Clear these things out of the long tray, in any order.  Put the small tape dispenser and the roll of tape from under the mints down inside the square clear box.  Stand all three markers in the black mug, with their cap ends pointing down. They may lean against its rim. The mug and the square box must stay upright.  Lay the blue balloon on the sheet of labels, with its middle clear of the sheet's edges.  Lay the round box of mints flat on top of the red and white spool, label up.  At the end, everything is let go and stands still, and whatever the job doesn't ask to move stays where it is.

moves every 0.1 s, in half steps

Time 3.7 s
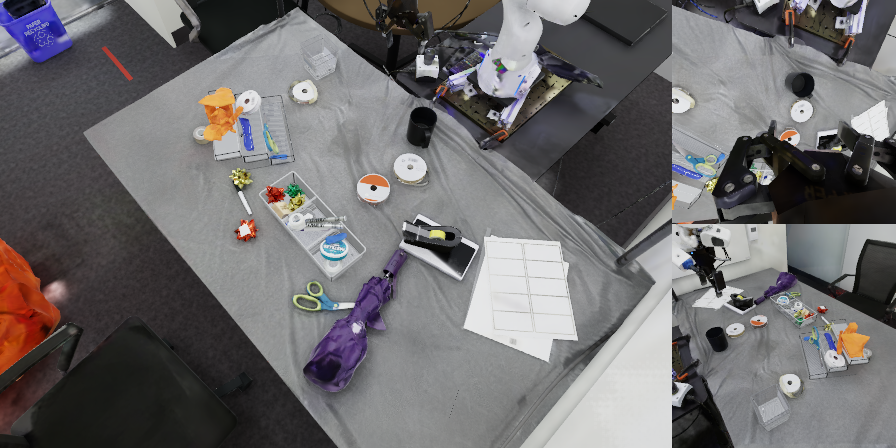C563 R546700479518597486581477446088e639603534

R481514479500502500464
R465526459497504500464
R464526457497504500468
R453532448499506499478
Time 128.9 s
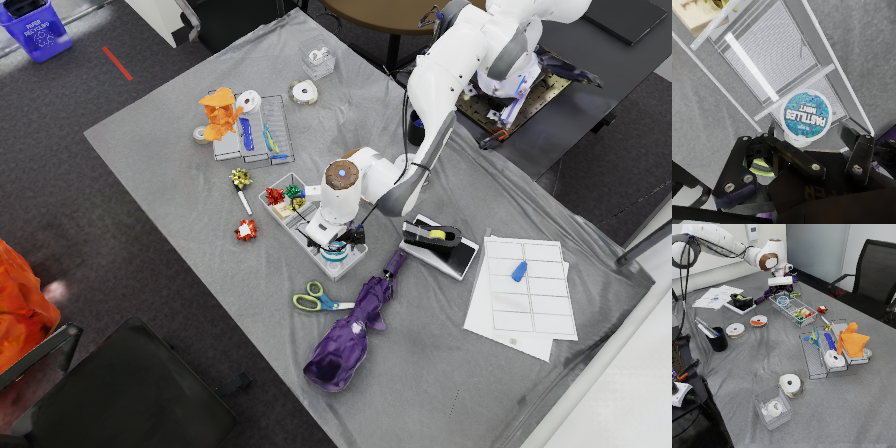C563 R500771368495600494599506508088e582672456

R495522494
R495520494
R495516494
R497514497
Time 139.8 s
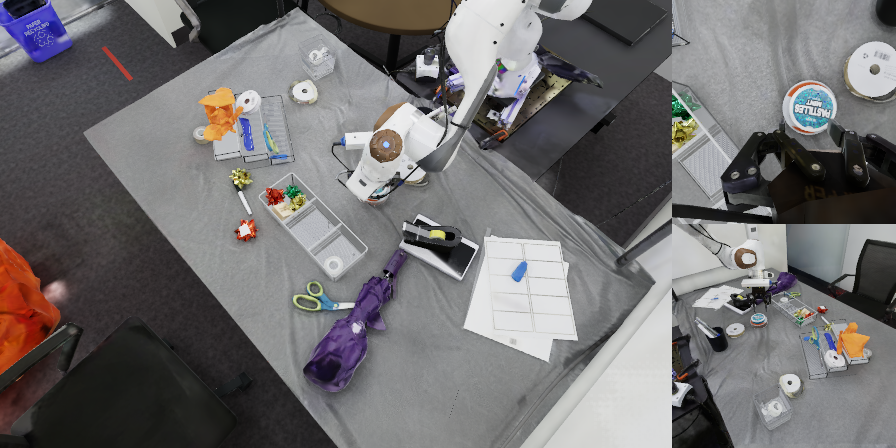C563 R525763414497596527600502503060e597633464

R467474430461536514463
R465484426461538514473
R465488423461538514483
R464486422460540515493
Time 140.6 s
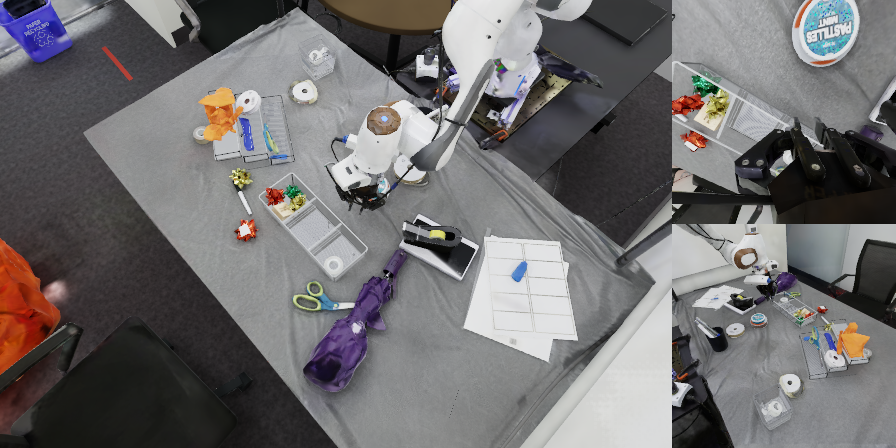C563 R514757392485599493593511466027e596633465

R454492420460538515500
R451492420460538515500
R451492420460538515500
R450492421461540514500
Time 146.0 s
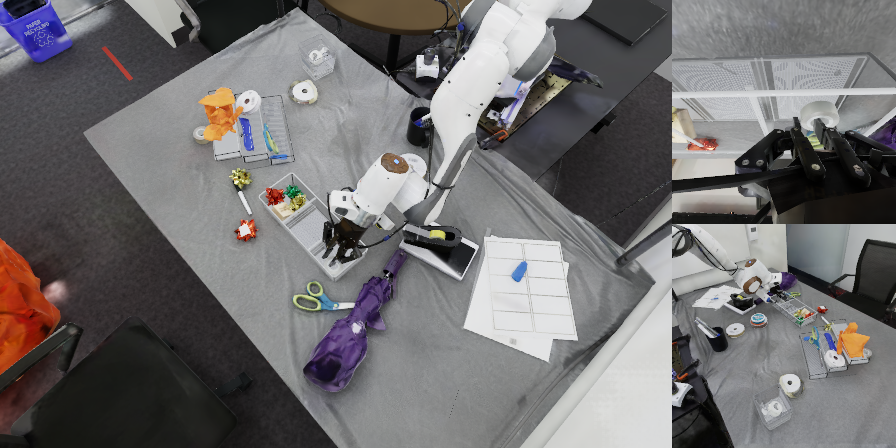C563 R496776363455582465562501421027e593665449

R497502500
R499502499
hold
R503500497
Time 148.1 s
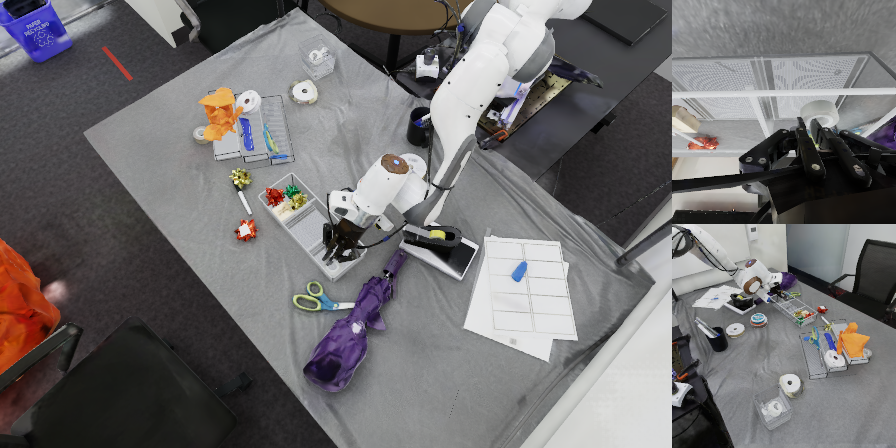C563 R495776362454581465561501421015e593666449

R503504503
R503504503
R503504503
R503504503
R503504503
R503504503
R503502503
R505480506
R507456507
R511420515
R512384519
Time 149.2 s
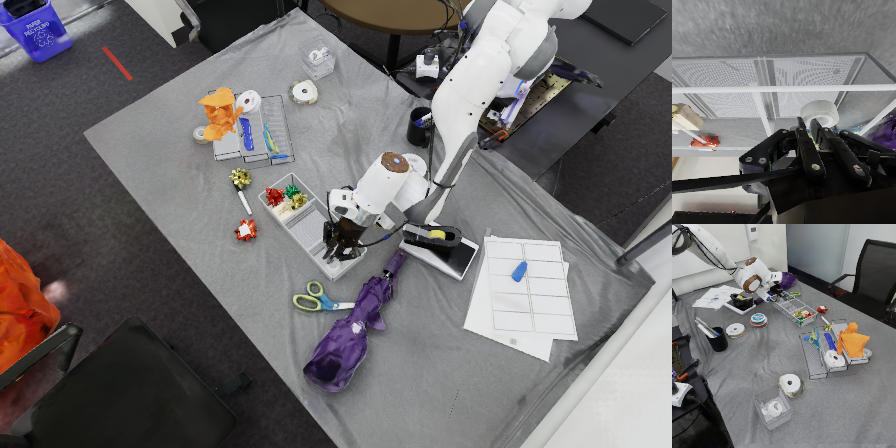C563 R496773363454582466561501421015e594662450

R507370553499500499490
R507372588499500496490
R505398609500500494490
R506422616503498494490
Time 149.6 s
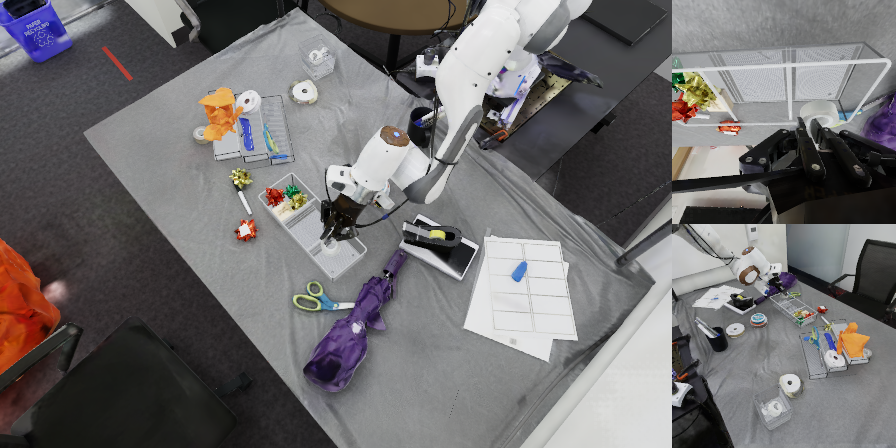C563 R494759374455583468559501419015e594648455

R510436610502496496490
R515450576500494497490
R514452569499494499490
R508452571497494500490
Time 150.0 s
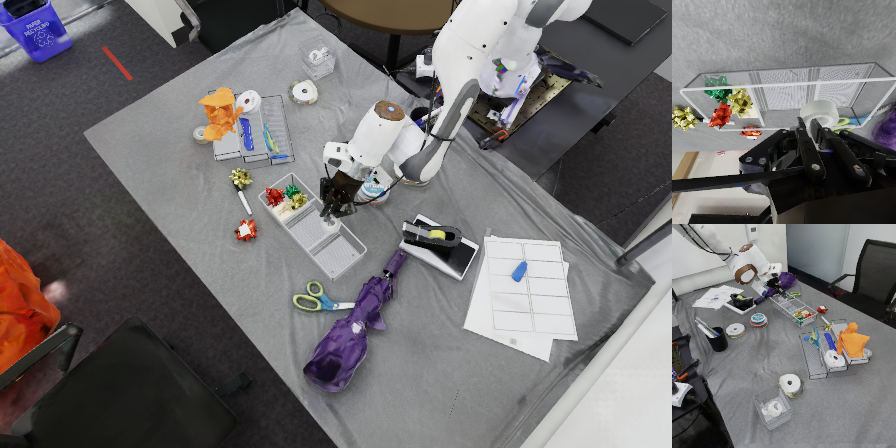C563 R494756387458586471558501419015e593639462

R503452581497494500490
R500454565497494503490
R497454568496494504490
R497454571496494504490
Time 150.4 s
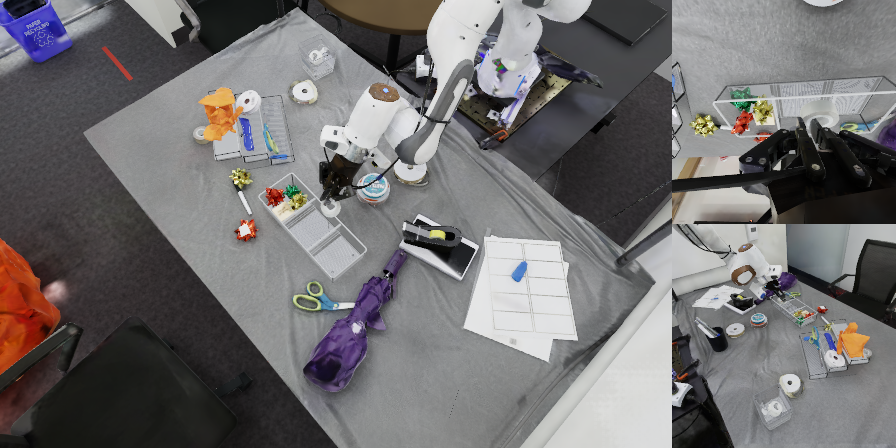C563 R494755398460587472558500419015e591634468

R496456582496494504490
R494456565497496506490
R492454569497496506490
R494454570497496506490
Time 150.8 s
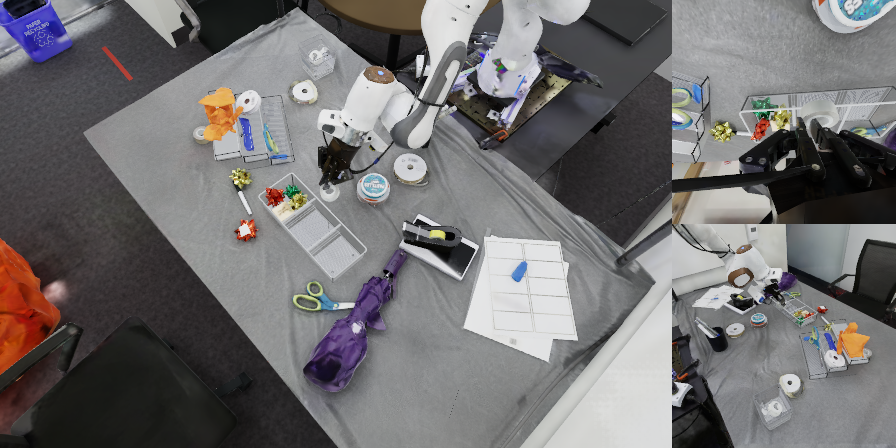C563 R493754411462589473558499418015e588629477

R493456579498494504490
R491458565498494507490
R490456569498494507490
R489456572498496507490
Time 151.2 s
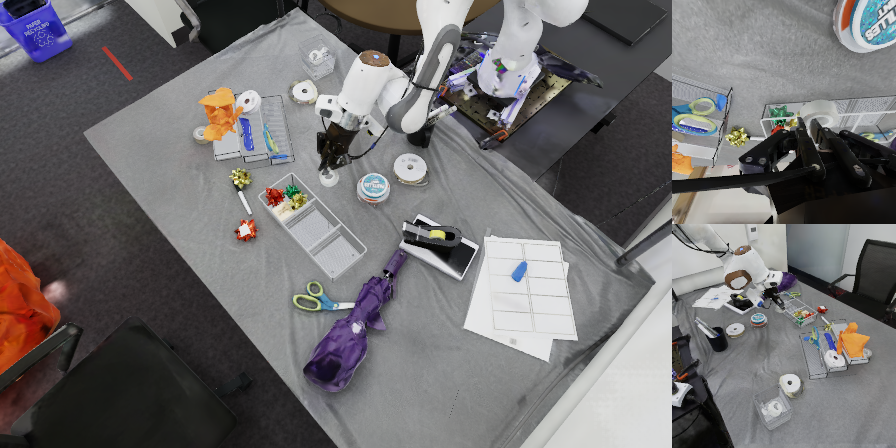C563 R492753423464590474557499418015e587625484

R489456583500496506490
R490458566498496507490
R490458569498496507490
R489458572498494504490
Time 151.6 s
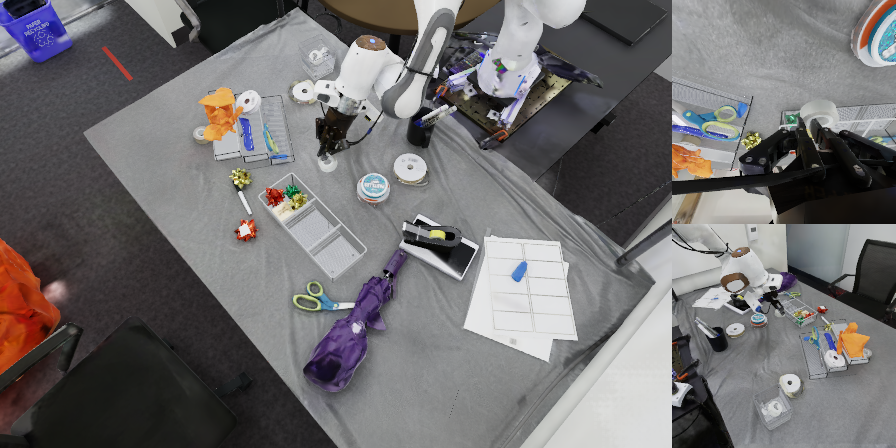C563 R491753434465590475557499418015e586622490

R489458583498496504490
R488458567500496506490
R488458570500496506490
R489458572501496504490
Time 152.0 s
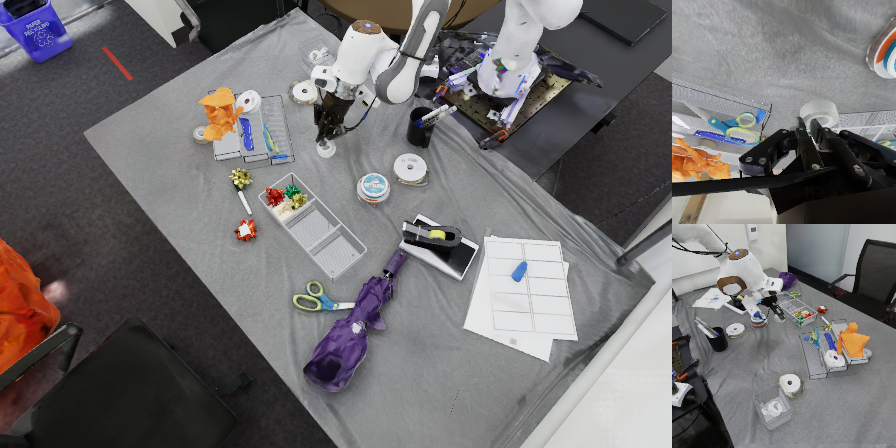C563 R490752446466591476556499417015e586620497

R490460582
R490460566500496506490
R488460570498496504490
R488460573500496503490
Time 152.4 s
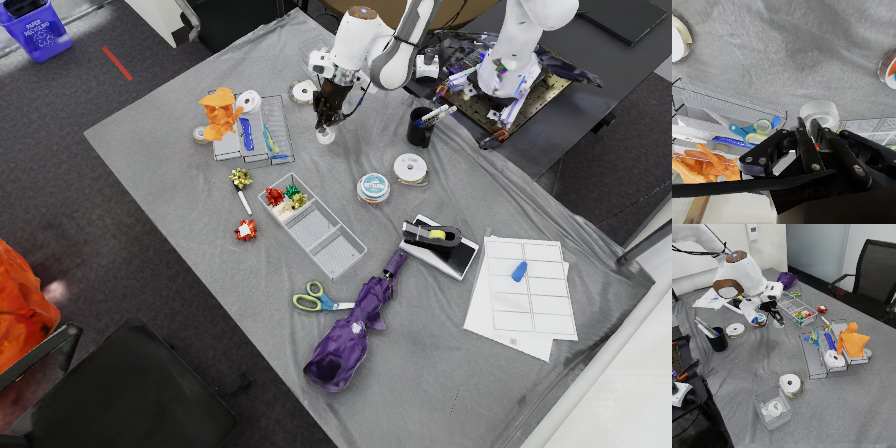C563 R489751456468592477556499417015e586618503

R486458583e527474535
R487460566
R487460569500498506490
R487460574501498504490
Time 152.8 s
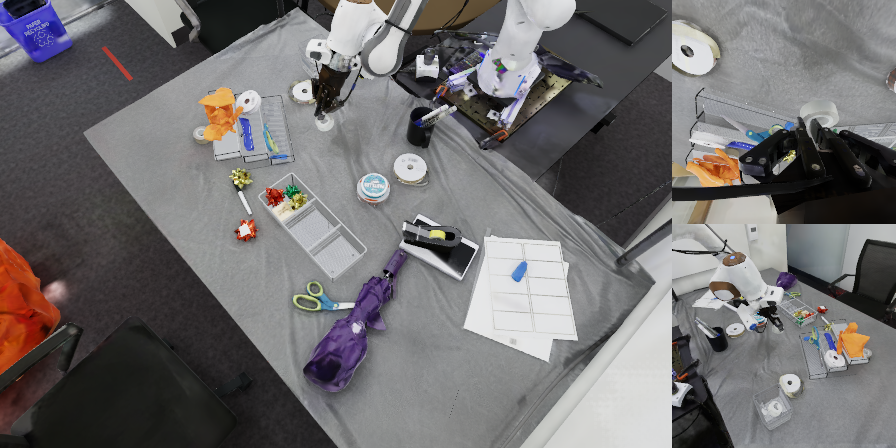C563 R488750468470593477556498417015e587616507

R484462590
R484462574
R484462577503498506490
R484462577
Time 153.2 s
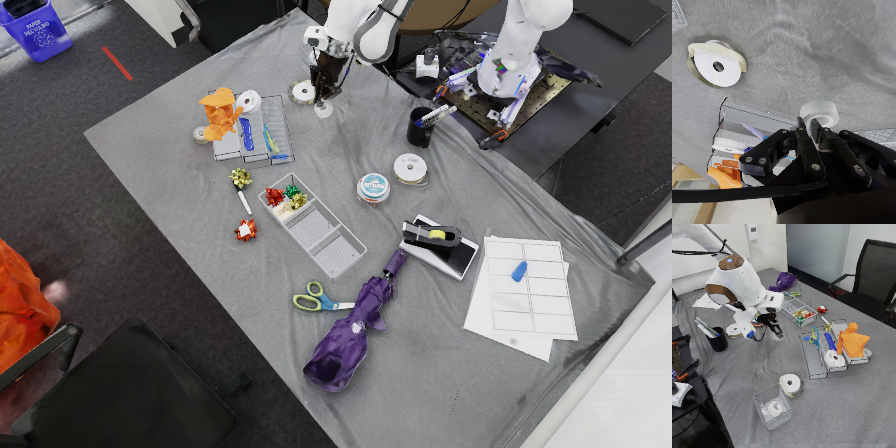C563 R487749480471593479556498417015e588615511

R484462587503498503490
R484462571
R481462577503498506490
R478462580503496506490
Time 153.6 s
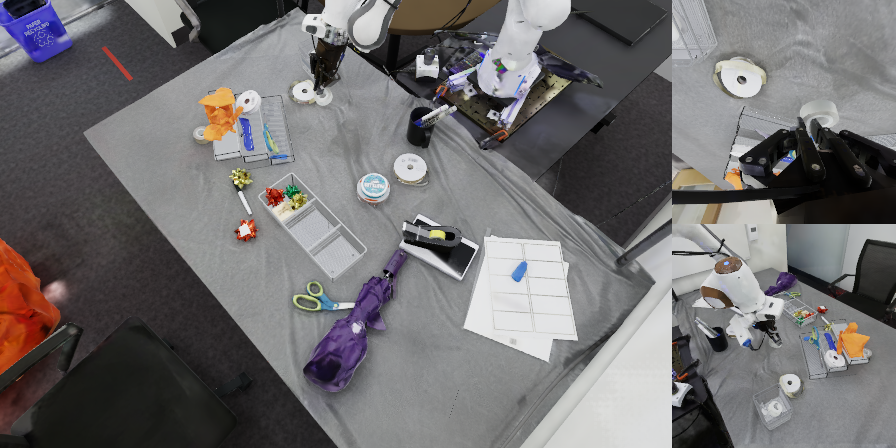C563 R487748492474594480555498416015e589614514

R477462591503496506490
R477464572503496506490
R474462575503496506490
R471462578503496506490
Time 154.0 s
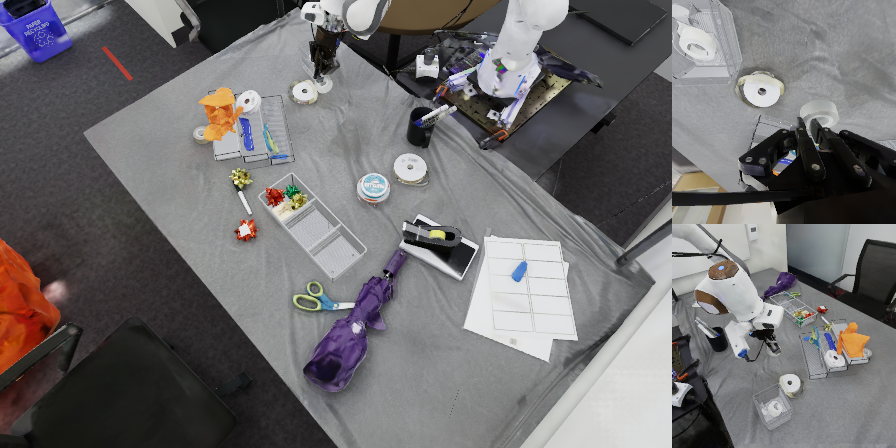C563 R487748503475595481554497416015e590614518

R469462591503496506490
R471464575504496507490
R469464579504496507490
R469464579504496507490
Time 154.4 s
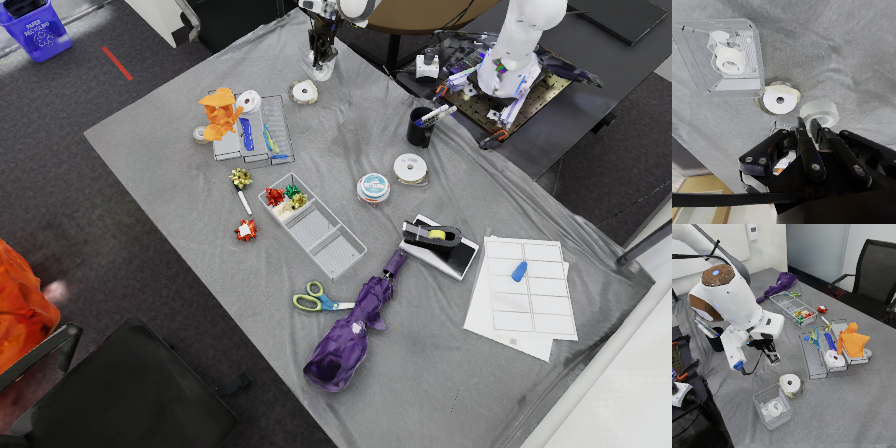C563 R486747514477596482554498416015e590614520

R469464591503496506490
R468466575503496506490
R466468579503496506490
R466468582505496506490
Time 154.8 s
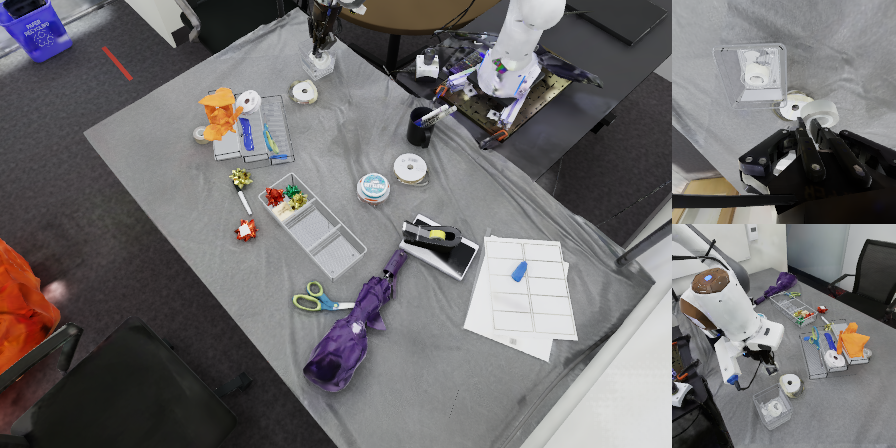C563 R486745525478596483553497415015e591614523

R465472586505494506490
R464474576504494507490
R463480566503496506490
R463484558503496506490
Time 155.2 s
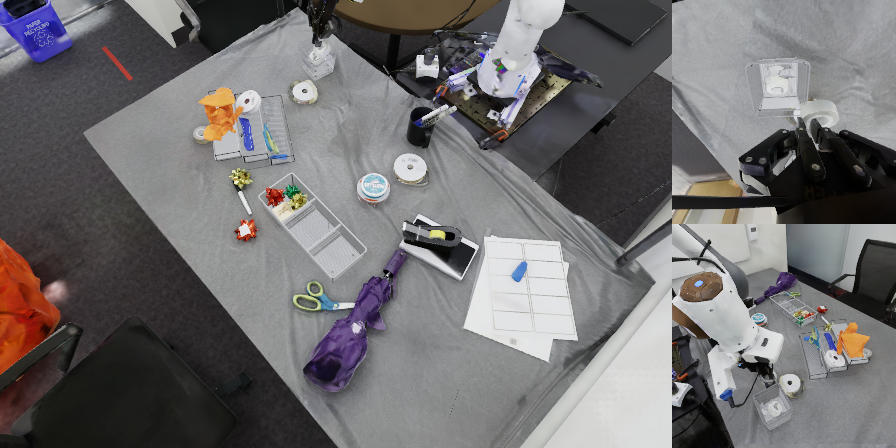C563 R485744536479597484553498415015e590614526

R462488551503494506490
R462488545504494507490
R464486541502494509490
R466486534502494509490
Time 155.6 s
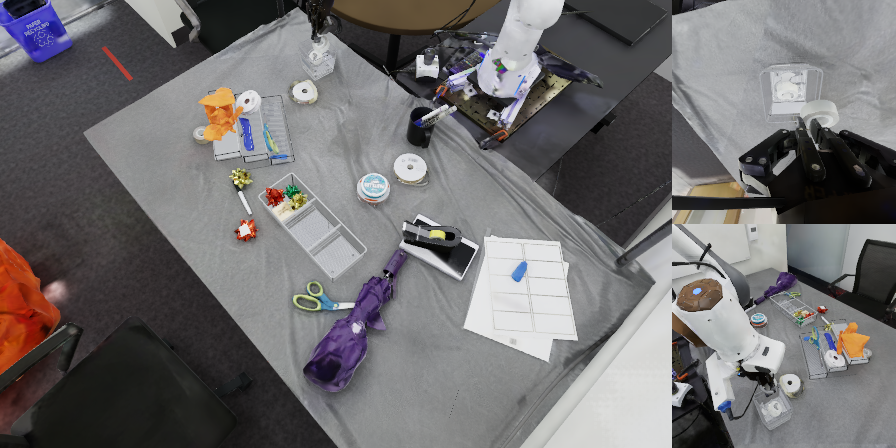C563 R484745542481597485553498415015e589615527

R467484532502496509490
R466484531502496509490
R466482531502494509490
R467482530502494509490
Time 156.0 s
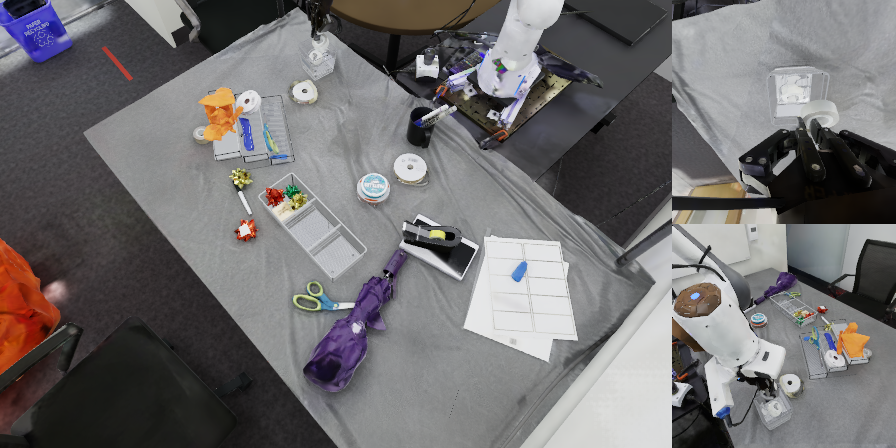C563 R484745545481597485552498415015e588616528

R468482524502494509490
R471482518502494509490
R470482514502494509490
R471482513502494509490
R471480513502496509490
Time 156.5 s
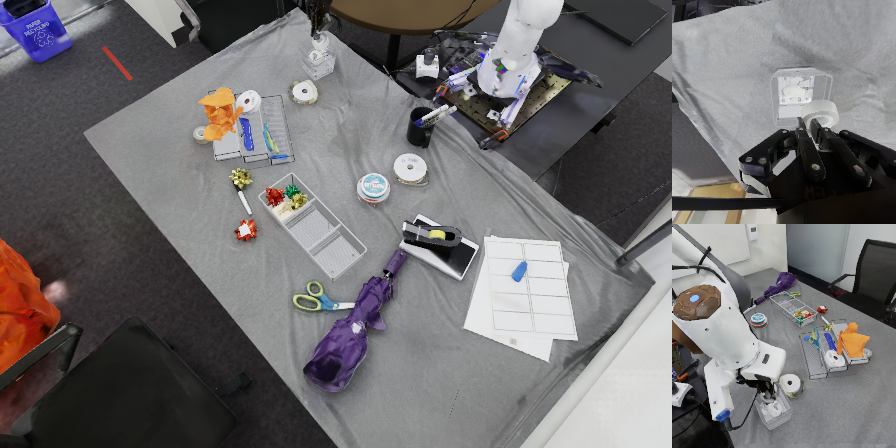C563 R483745546481597485553498415015e588616529

R471480513502496509490
R474484510501496507490
R483490508500498506490
R489496502
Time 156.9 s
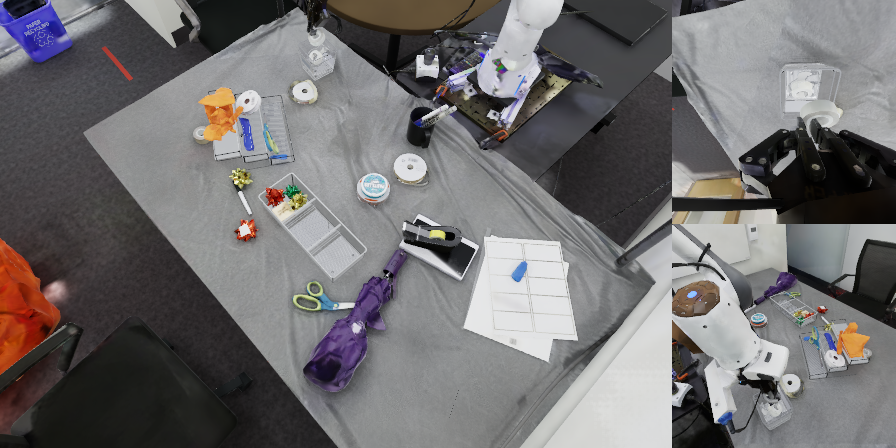C563 R481743548478597486554500416015e588616529

R494500497
R497502494
R497500494
R499500496
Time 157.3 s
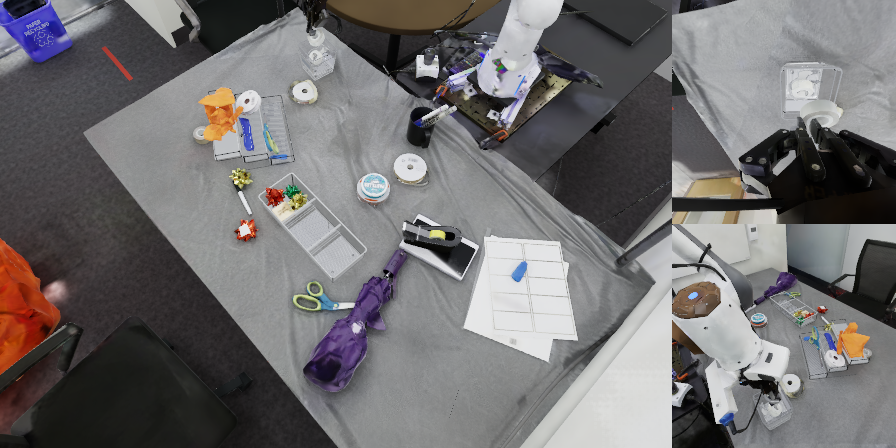C563 R480743548478597486555500416015e587617530

hold
hold
hold
hold
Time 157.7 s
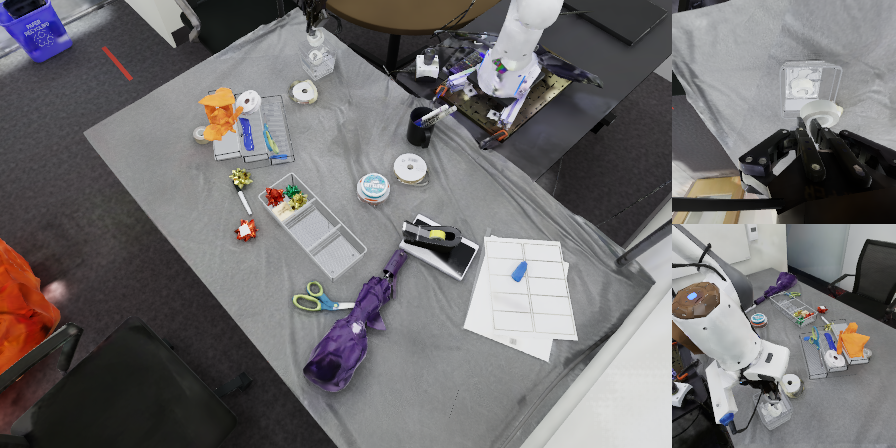C563 R480743548478596485554500416015e587617529

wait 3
R500508500506498492490
R497516500511496485490
R494524500515494478490
R493528501518496473490
R490530504521498470490
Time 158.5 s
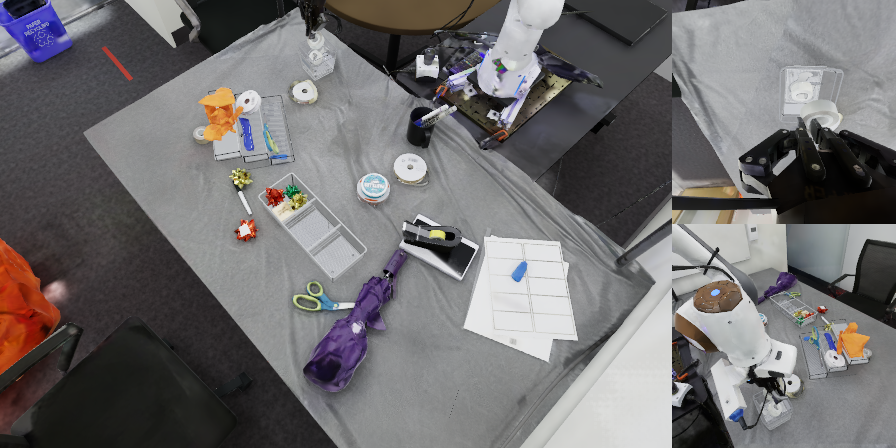C563 R480746547486598490558500419015e584619528

R490532507523498469490
R491540511520500474490
R492544512515502481490
R495542515512504486490
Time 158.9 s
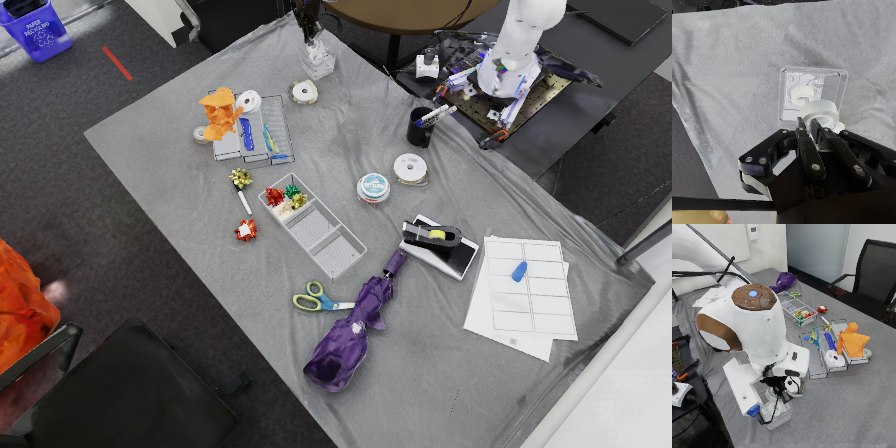C563 R478752546495600496561499420015e578624526

R499538517509504489490
R499528517509504492490
R499522514507504493490
R499516514509504495490
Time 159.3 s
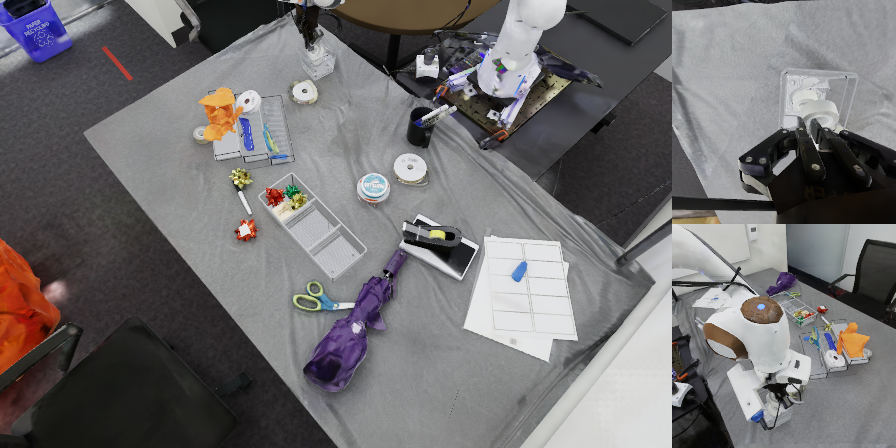C563 R478757546498600496561498420015e575627527

R498512513509504495490
R499512511509504498490
R499514511509504498490
R499514511509504498490
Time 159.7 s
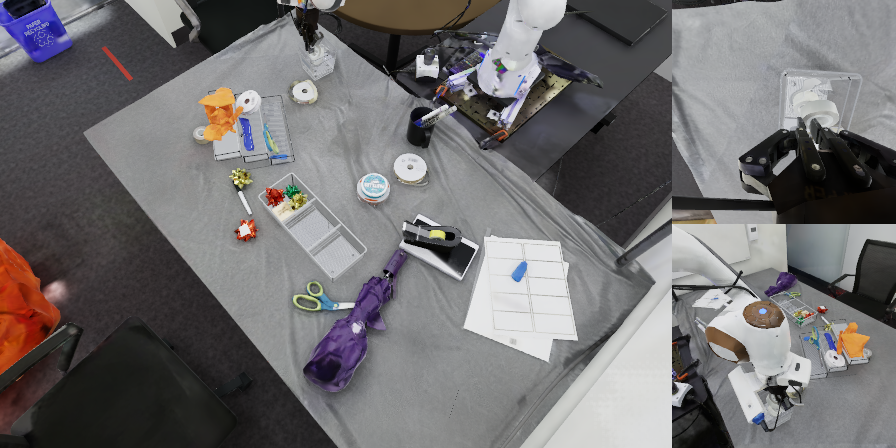C563 R479759546498600496561498421015e574628527

R499510511509504498490
R499504511509504498490
R498500510509504498490
R498498510509504498490
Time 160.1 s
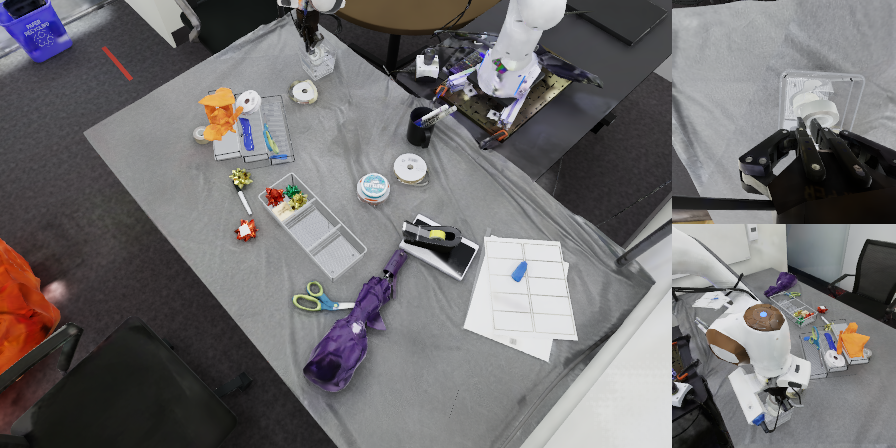C563 R479761546499600497561498420015e574628527

R498496510509504498490
R497498508507504499490
R500498506
R501500504
